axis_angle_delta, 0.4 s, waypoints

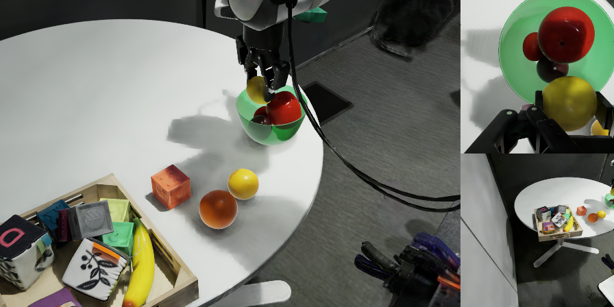R 607 -276 139, 0 -1 -100, -94 33 0, 55. Camera 121 525 824, 42 -60 -68, -82 -57 0

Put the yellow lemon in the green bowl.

position: 0.6 0.0 -0.5; rotation: 0.86 0.49 0.15 0.5; gripper: 1.6
